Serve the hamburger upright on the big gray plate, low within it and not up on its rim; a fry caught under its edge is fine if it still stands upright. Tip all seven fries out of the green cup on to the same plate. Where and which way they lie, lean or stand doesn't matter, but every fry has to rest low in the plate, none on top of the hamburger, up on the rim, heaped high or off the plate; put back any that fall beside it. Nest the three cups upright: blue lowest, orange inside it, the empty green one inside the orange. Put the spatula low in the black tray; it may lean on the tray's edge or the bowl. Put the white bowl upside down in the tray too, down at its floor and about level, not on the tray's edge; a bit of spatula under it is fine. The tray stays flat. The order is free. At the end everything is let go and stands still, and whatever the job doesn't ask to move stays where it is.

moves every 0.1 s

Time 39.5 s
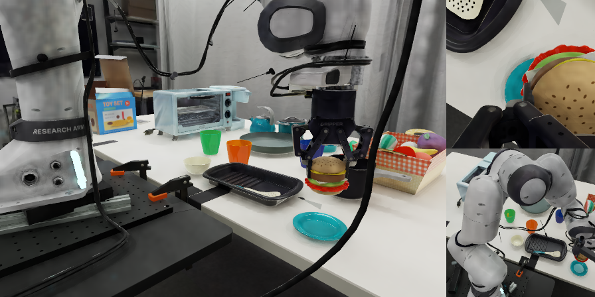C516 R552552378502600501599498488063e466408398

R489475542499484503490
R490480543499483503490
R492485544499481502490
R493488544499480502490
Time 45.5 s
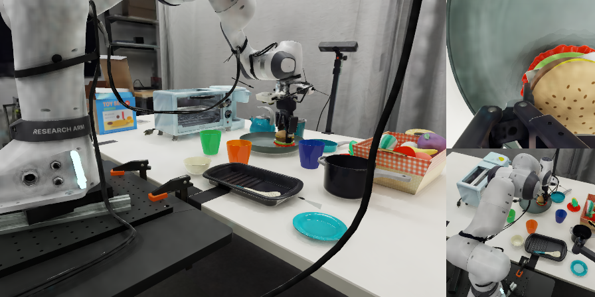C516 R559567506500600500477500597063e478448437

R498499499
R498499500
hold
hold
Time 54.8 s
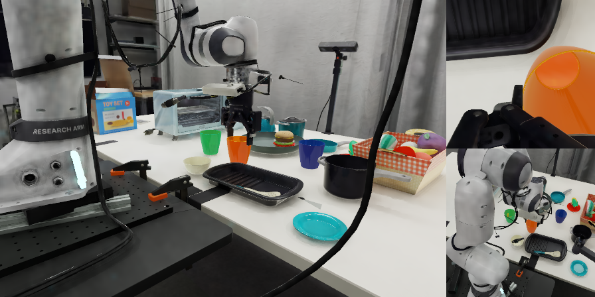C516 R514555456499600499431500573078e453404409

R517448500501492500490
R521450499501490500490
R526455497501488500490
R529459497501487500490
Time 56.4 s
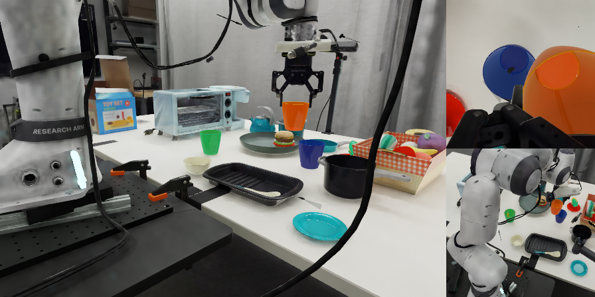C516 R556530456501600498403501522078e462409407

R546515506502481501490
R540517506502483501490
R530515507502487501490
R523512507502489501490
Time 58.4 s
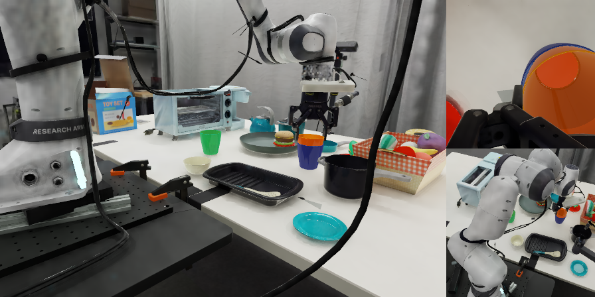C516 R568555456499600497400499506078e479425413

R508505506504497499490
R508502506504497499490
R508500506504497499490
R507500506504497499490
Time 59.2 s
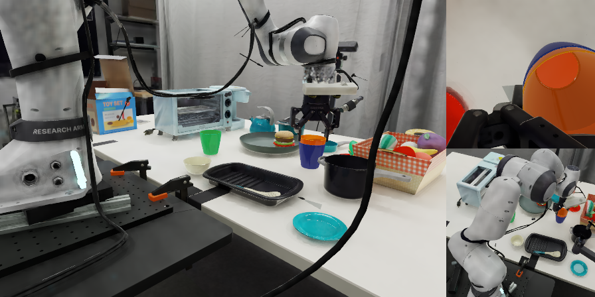C516 R570556457500600499400500503078e480426413

R500500502
hold
hold
hold
hold
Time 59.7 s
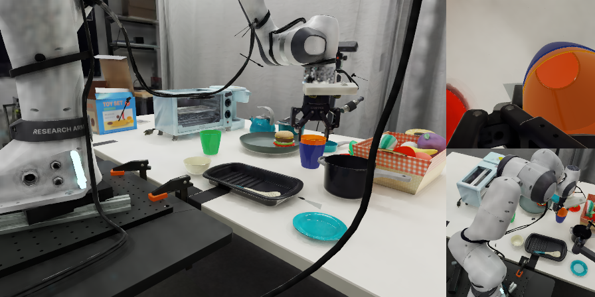C516 R570556457500600500400500503078e481427412

R499500500500500500514
R499500500500500500510
R497487501500500500510
R496474501499499499505
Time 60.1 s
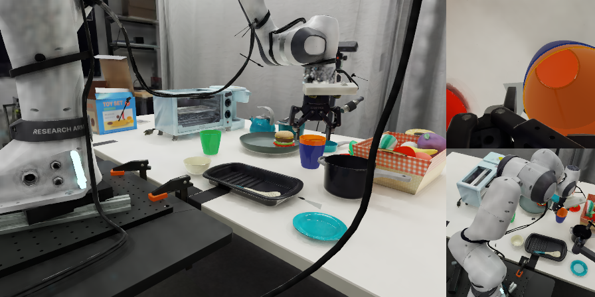C516 R570556458500600500400500503089e480426413

R484470505495494496500
R471468508491489493500
R457474510487486491500
R449479509485485489500
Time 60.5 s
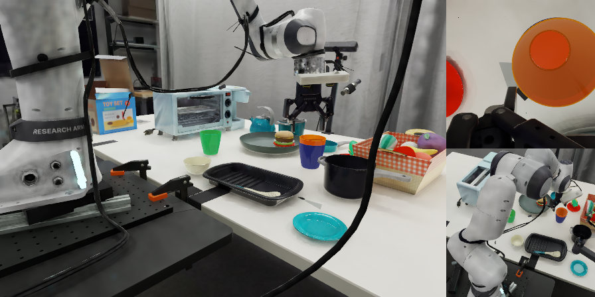C516 R565550463507600494401506490088e475422415

R447485507484486487500
R448489504484486486500
R449491502485486486500
R451492502486486486500
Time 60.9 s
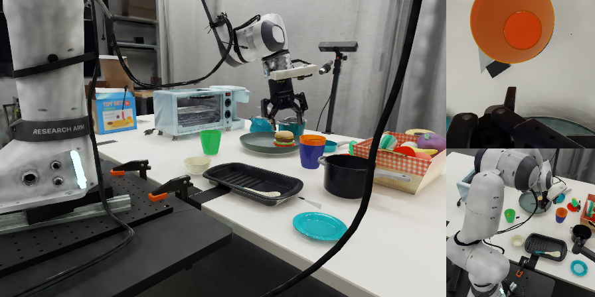C516 R552549469521596481406515471088e465416420

R452492502486485486500
R453491502486485486500
R454491503487485486500
R455490503487486486500
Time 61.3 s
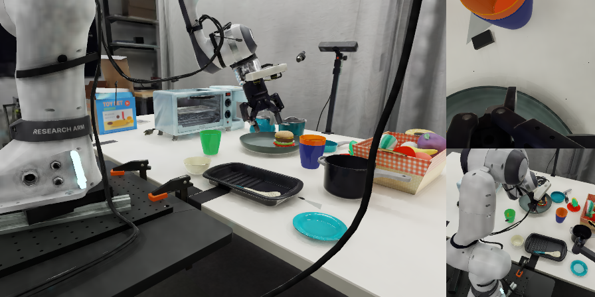C516 R539550474537589473415521451088e457414425

R456490502487486486500
R457489502486486486500
R457488502486486485500
R458488503486486485500
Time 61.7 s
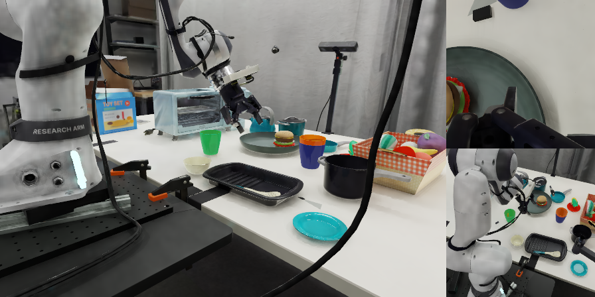C516 R525551478553579470428522434088e449413429

R459488504487486484500
R460488505487485484500
R461488506487485484500
R461490507487485484500
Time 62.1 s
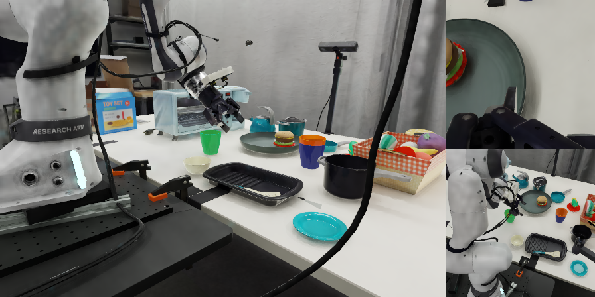C516 R513550482568567470444520419088e442413433

R461491508487485484500
R462494509487484484500
R462495510488484484500
R463495511488484484500
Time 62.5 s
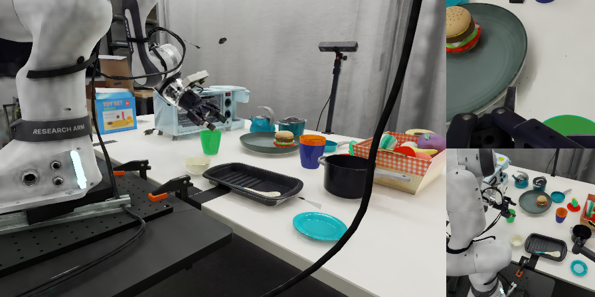C516 R500549487580554474462513408088e435415438

R476494506492489488500
R479494506493490488500
R483493506494490489500
R483492506494490489500
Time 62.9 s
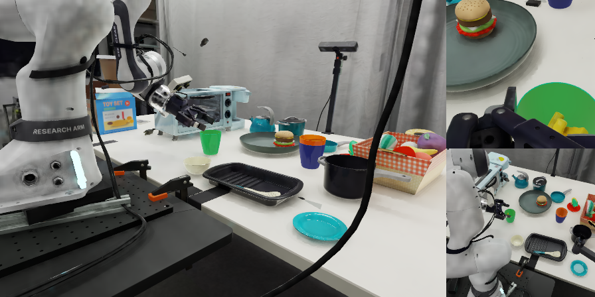C516 R491550490587545479474507404088e430417442

R487493505496493491500
R489493504496494491500
R491492504497494492500
R493492505497494492500
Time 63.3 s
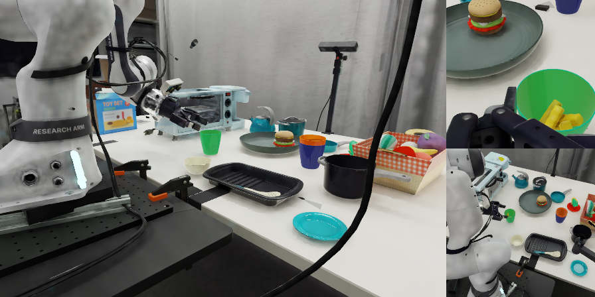C516 R487550491590540483480503402088e427419444

R493492505497494493500
R494492505497495493500
R494492505497495493500
R494491505497495493500
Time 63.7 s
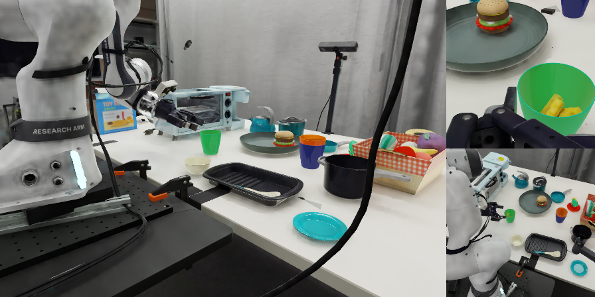C516 R484550492592536486485500401088e425420445

R495491505498495493500
R498491505499496494500
R500491504499498495500
R502491503500499496500
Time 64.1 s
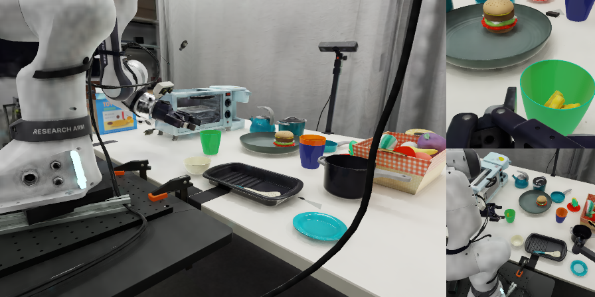C516 R482550492593534488487499401088e423421446

R503491503500499496500
R503492502500499496500
R503492502500499496500
R502493502500499497500
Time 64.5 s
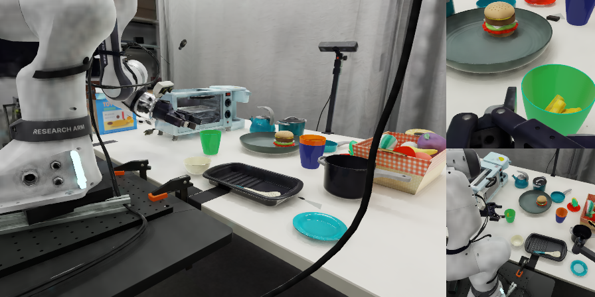C516 R482549493594533488488499401088e423421446

R501495501
R501497501
R501499500
hold
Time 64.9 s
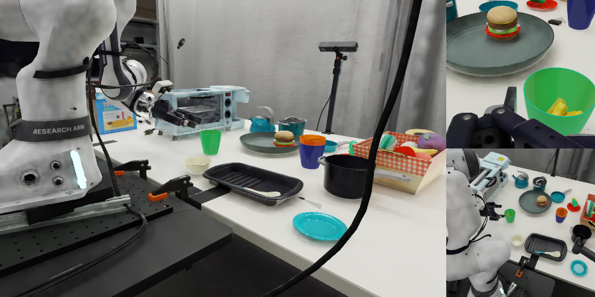C516 R482548493594531489488499401088e423421446

R502500499
hold
hold
hold
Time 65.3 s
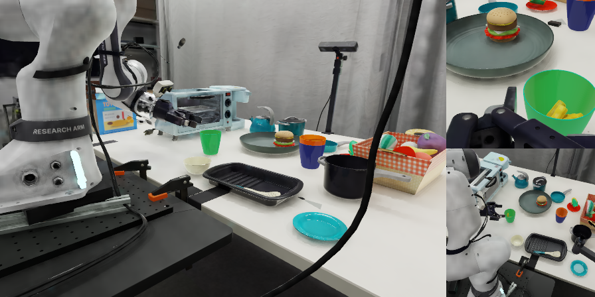C516 R483548493594531489488499401088e423421447

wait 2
R503515499
R505528498
R507536498
R514531499
R519522500
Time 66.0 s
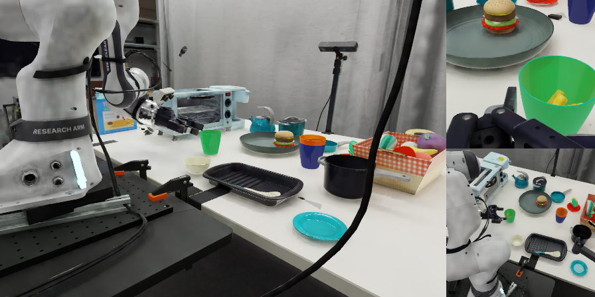C516 R485555492595530489489498401088e423425450

R521513501
R520508501
R517506500502501502500
R514506500502501502500
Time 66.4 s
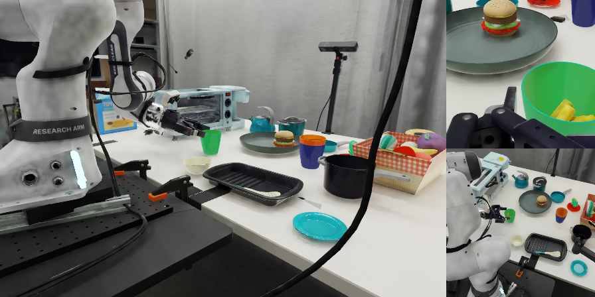C516 R491556492595529489489498401088e425427451

R512507499502501503500
R511507499502501503500
R511507499502501503500
R510507498502501502500
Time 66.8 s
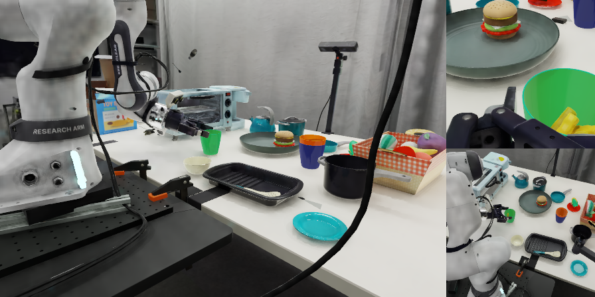C516 R494556492595529489489499401088e426427451

R507507499502501502500
R504507499501501502500
R502507499501501502500
R502507500501501503500
R502506500502501503500
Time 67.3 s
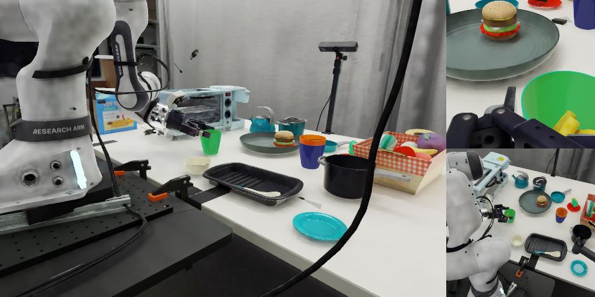C516 R495557491595529489489499401088e426427451

R502506500502501503500
R502505500
R501503500
R499502500
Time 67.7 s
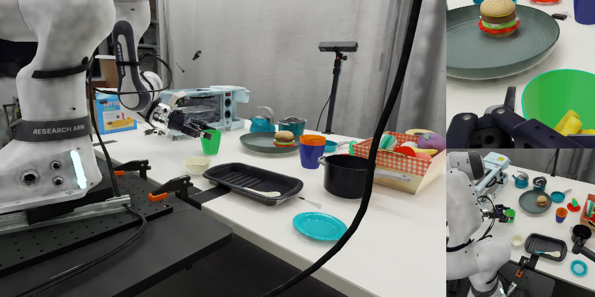C516 R496558491594531489489500401088e427427451

R497501500
R497501500
R498500500
hold
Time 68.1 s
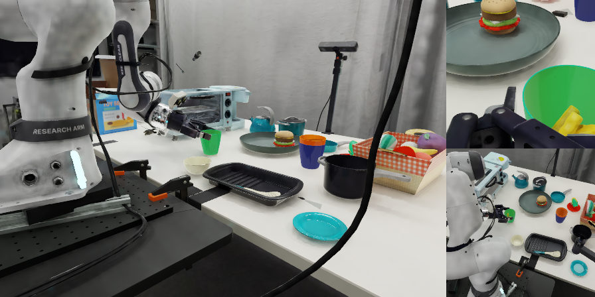C516 R495558492594532489489500401088e428427451

hold
hold
R500499499499500499460
R500499499499500499460
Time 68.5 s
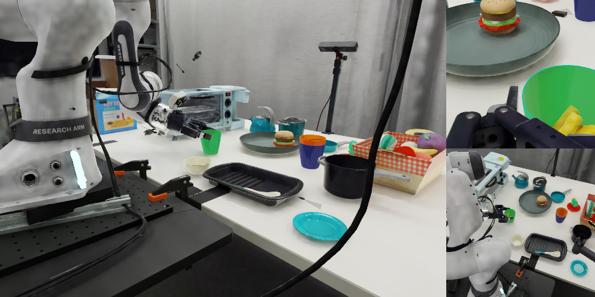C516 R495558492594532489489500401082e428427451

R500498499499500499460
R500498499499500499460
R500484499499500499460
R500470499499500499460
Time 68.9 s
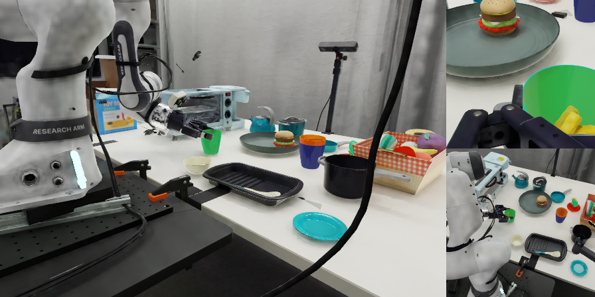C516 R495558492594531489488500401078e428427451

R507461505503501499490
R514455509507501500490
R524458512512502500490
R533465514515502500490
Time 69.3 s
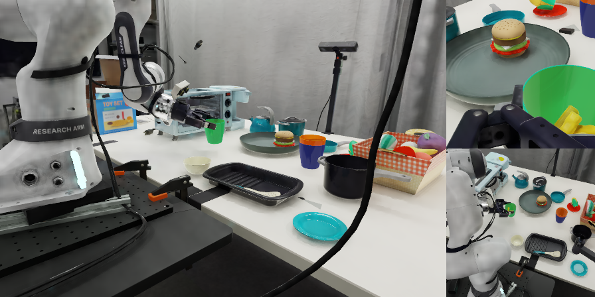C516 R499548496595530490487508401078e429422447

R538478516518503501490
R540489519520503501490
R540496523521503501490
R540500526522503501490
